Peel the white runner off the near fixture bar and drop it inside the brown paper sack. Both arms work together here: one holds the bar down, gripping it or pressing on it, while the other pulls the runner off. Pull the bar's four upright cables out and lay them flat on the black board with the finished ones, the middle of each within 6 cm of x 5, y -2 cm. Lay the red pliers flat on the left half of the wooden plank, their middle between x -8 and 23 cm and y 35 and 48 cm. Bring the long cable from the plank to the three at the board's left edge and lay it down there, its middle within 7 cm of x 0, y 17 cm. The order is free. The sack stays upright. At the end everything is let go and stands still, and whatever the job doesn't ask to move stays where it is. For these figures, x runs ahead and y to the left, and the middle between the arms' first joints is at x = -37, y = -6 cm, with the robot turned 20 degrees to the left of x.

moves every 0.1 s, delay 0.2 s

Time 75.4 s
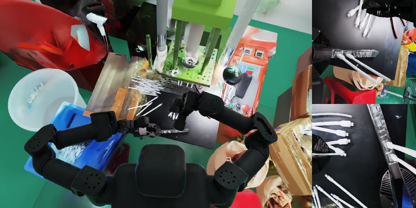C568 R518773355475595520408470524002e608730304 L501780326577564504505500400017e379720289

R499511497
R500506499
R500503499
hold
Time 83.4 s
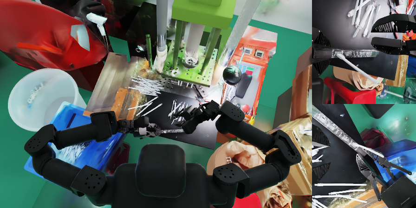C568 R519767336436577503446453570028e625724281 L501780326577564504505500400017e379720289

R499496477479510528500
R497498476480509528500
R489502478483507523500
R483506481485506518500
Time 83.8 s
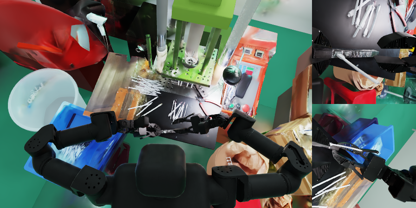C568 R518763328411546498475455586028e630720269 L501780326577564504505500400017e379720289

R478504486491503511500
R478506491495501505500
R483502496498500503500
R489502497
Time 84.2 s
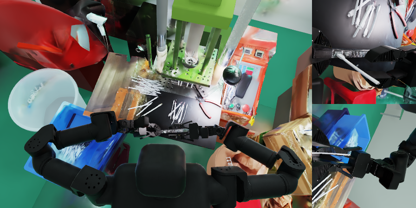C568 R510763321402519500494468595028e629727267 L501780326577564504505500400017e379720289

R496502499
R499501499
hold
hold
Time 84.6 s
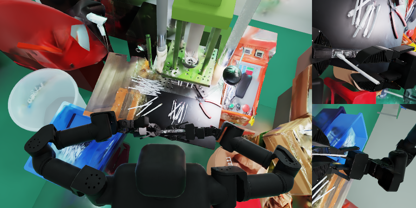C568 R506764320401517500494469595028e627730268 L501780326577564504505500400017e379720289

R499500499500500500472
R499500499500500500472
R499500500500500500481
hold
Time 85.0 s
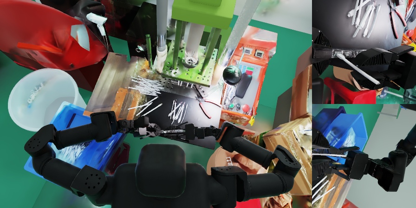C568 R506764320401517500494469595019e627730268 L501780326577564504505500400017e379720289

hold
R500499501
R501494499
R501490497
R501482500504498496499
R501478504507497492499
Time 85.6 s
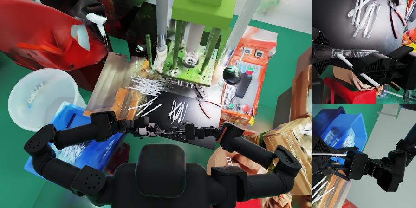C568 R506763320401517500495470595001e628729268 L501780326577564504505500400017e379720289

R503478512513494486499
R506484517516491480499
R510492524520490476499
R513501526523489474499
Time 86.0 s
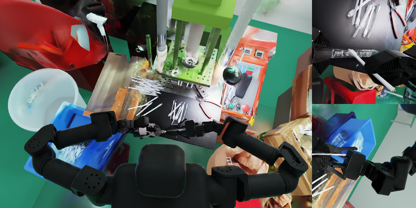C568 R508757322406534496482462591001e629724270 L501780326577564504505500400017e379720289

R515508525523488474499
R516512524522488474499
R518515523521489473499e485511525
R518516522521489473499e484511525
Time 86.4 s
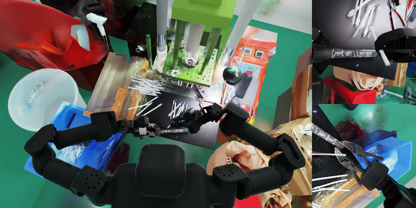C568 R515761332428570497449451571001e626724279 L501780326577564504505500400017e379720289

R515515521520489475499
R515517519519488475499
R513519515516490479499
R510521511512493483499
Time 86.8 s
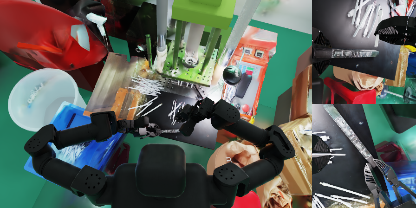C568 R523768341462592513421461547001e620728289 L501780326577564504505500400017e379720289

R505521505507495489499
R501519501504497494499
R501514500502499497499
R500510497
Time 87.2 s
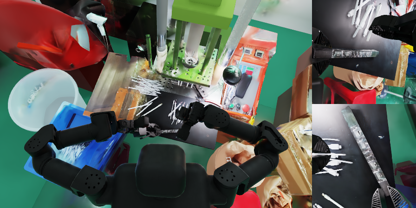C568 R527776346481595525410473534001e616729294 L501780326577564504505500400017e379720289

R500505499
R501502499
hold
hold
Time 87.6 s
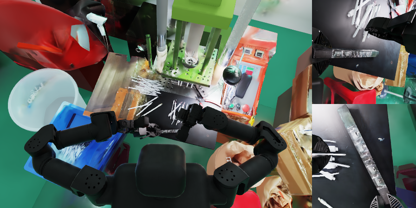C568 R527779346482595525409474533001e616730294 L501780326577564504505500400017e379720289

hold
R500500499500499500535 L500500500500500500520
R500500499500500500535 L500500500500500500520
R501494500499503502528 L500499500500500500517
R501487500499505503511 L500498500500500500507
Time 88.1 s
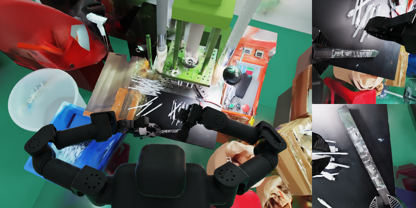C568 R527779345482595525409474533016e616730293 L501780326577564504505500400024e379720289

R506482501498512508500 L499492501
R510480500496518513500 L498486501
R520485501494525518500 L491479500
R526490500493529521500 L484475499501501499500
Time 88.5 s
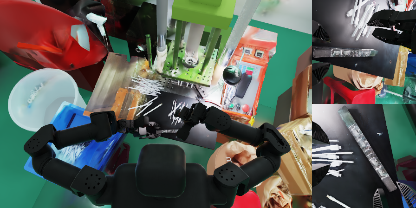C568 R528774345477594525417467546035e619728289 L500778325577564504505500400035e378719288

R532495500492532521500 L473475500501501497500
R533497499492533522500 L465477499501502497500
R534499499492534522500 L457481499501501497500
R536499500492534521500 L455482498501501497500
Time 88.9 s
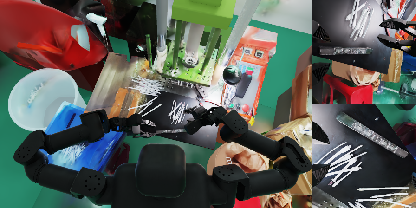C568 R537771345461587529452454575035e629719274 L494769324578562502503499400036e374714282

R536499500492533521500 L459487498500501498500
R536500500491533522500 L465488500501500498500
R536501501491534522500 L475491501
R536500501492534522500 L483495501500500499500
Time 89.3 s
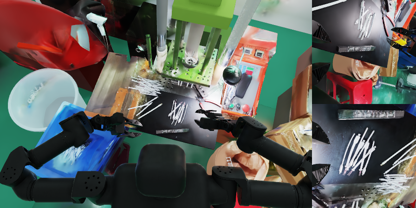C568 R551769344448573545519458589035e632694255 L476761323581558500500500400036e369709262

R530503505492531521500e495483487 L493498500
R525508510492529520500e499495497 L497500502
R514513514493523516500
R506516517495518513500
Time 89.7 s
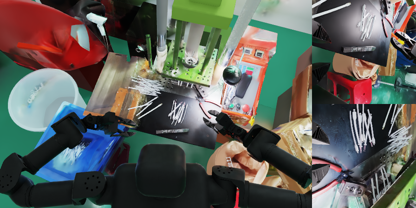C568 R563769345451563560564479574035e630684246 L470759323582557499499500400036e368707257

R499511515498511509500
R498510511498506504500
R499504506499503502500
R499500503
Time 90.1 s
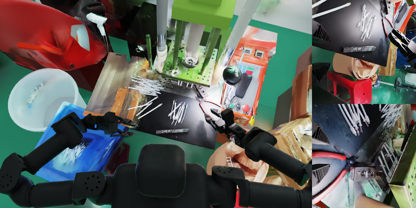C568 R567774351457558569584498554035e632690250 L470759323582557499499500400036e368707257

hold
hold
hold
R499501501
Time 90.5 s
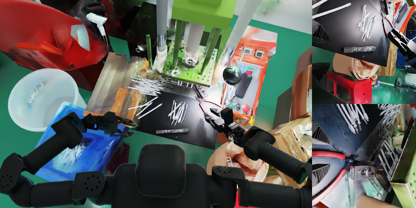C568 R566775353457558570585500552035e632692251 L470759323582557500499500400036e368707257

R498503502
R498504503
R498504503
R497503504
R498502503
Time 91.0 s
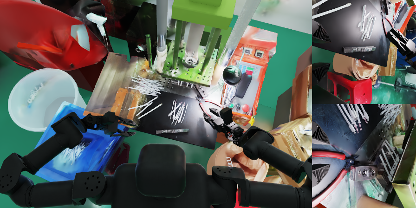C568 R566776353457558570585500552035e633694252 L470759323582557500499500400036e368707257

R498502503
R498504503
R497504503
R498502502
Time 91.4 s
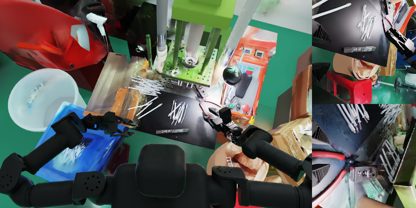C568 R565778355457558570585500552035e633696253 L470759323582557500499500400036e368707257

R499502502
R499504502500501500500
R500505501
R500505500
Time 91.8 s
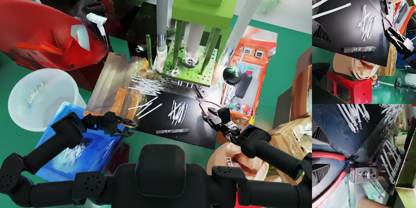C568 R564779355458558570586500552035e633698254 L470759323582557500499500400036e368707257

R500505500
R499505500
R500505500
R500505500
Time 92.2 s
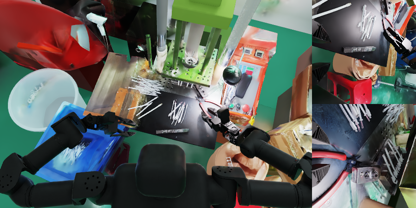C568 R564781356458558570586500551035e633699255 L470759323582557500499500400036e368707257

R500507499
R501509498
R500500500500500500500
R500500500
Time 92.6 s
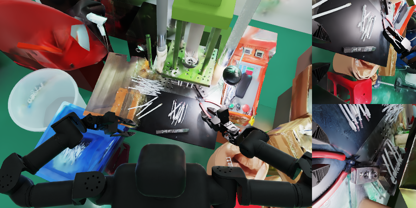C568 R564781356458556571586500552036e633700256 L470759323582557500499500400036e368707257

hold
hold
hold
R500501500500500500464
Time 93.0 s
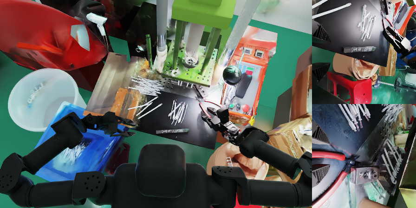C568 R564781356457556571586500551036e633701256 L470759323582557500499500400036e368707257

R500500500500500500464
R501501500500500500474
R501501499500500500486
R501501499500500500486
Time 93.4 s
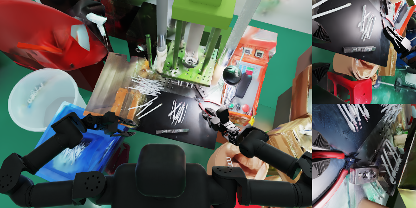C568 R563781357457556571586500552015e633701256 L470759323582557500499500400036e368707257

R501501499500500500486
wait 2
R501501495
R502501492
R502500486499500499490
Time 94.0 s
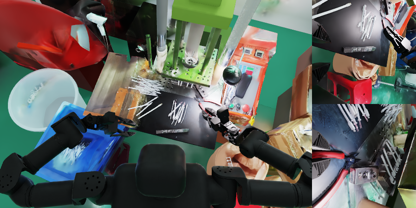C568 R564781356457556571586500552015e633700255 L470759323582557500499500400036e368707257

R501500482
R500496483
R500492484
R494483490500499500490
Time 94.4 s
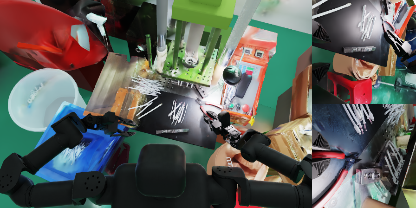C568 R565781351458557571586499551015e633696253 L470759323582557500499500400036e368707257

R487476494500498501490
R471471504502494501490
R459473511502492500490
R442475519503489501490
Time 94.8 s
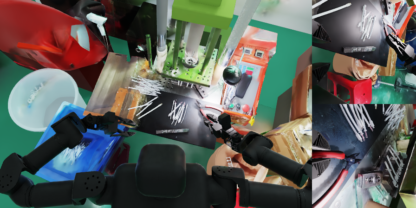C568 R562777346457559568585500553015e632692251 L470759323582557500499500400036e368707257

R433478524503486502490
R428480524503486502490
R428481524504488502490
R424484519503489502490
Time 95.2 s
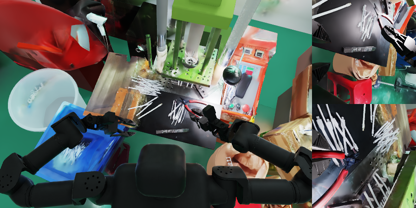C568 R540772353447560560575501566015e632708263 L470759323582557500499500400036e368707257

R423486515502490502490e452563560
R422489510502491502490e443554556
R422490509502492502490
R422492507502491501490
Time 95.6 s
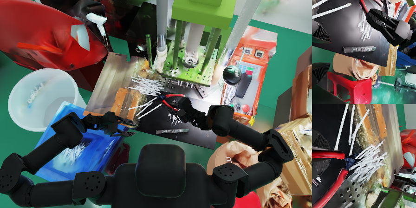C568 R510769359438559552564500577015e618733288 L470759323582557500499500400036e368707257

R422493507501492501490
R423494507501492501490e431514534
R423494507501492501490e431509527
R425495506500493502490
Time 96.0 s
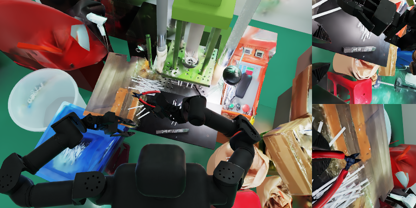C568 R478769363432559544554500584015e593744307 L470759323582557500499500400036e368707257

R428496507501493501490
R440501507501494501490
R451503507501496501490
R468509507
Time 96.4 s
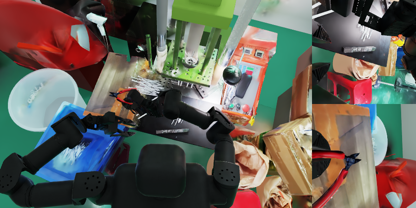C568 R449769366427558536545500589015e568745316 L470759323582557500499500400036e368707257

R477511506
R485512506
R487510504e492494503
R490505503e496492504
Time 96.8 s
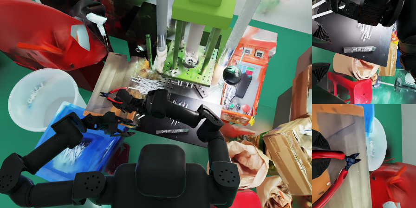C568 R437774368427558535543499590015e557743318 L470759323582557500499500400036e368707257

R494501505
R497500502
hold
hold
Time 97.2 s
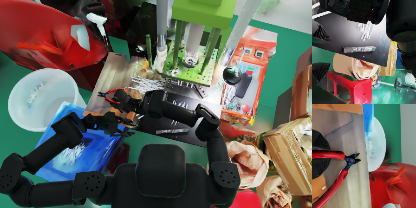C568 R433777370426557535543500590015e555742319 L470759323582557500499500400036e368707257

hold
R500500500500499500526
R500500500500499500526
R500499500500500500522
R500499500500500500509
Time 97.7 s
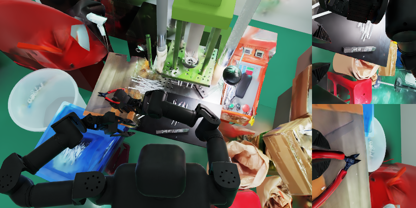C568 R433778370426557535542500591024e555741319 L470759323582557500499500400036e368707257

hold
R499498500
hold
hold
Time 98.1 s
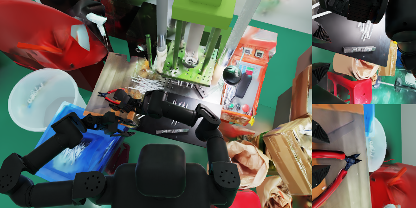C568 R433778370426558535542500591039e555741319 L470759323582557500499500400036e368707257

R500497500
R500496500
R503489500
R505482500
R512472497
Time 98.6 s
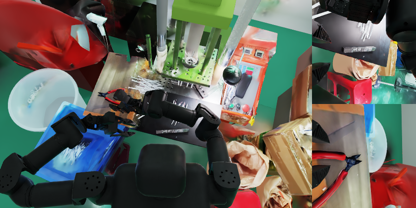C568 R433778369426558534542500591039e555741319 L470759323582557500499500400036e368707257

R519466493e521486507
R524466493e526486507
R526469493
R519479493
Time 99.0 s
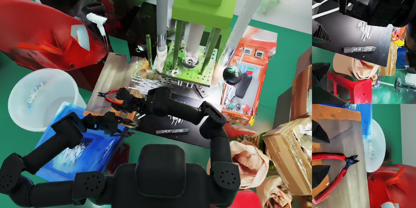C568 R440768366426558534542501591039e561738321 L470759323582557500499500400036e368707257

R511483496
R505491498
R501495502
R500497502
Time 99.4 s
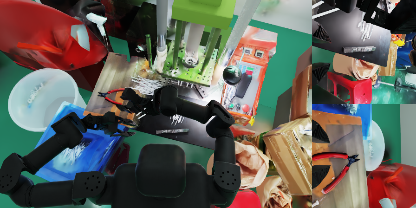C568 R446761363426558534542500591039e567736321 L470759323582557500499500400036e368707257

R500497502
R500497502
R500497502
R500498501
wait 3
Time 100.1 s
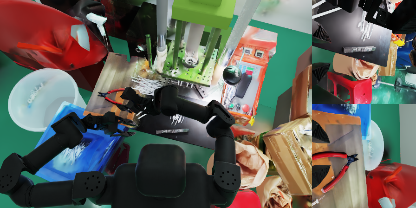C568 R447760363426558534542500591039e568736321 L470759323582557500499500400036e368707257

hold
hold
hold
hold
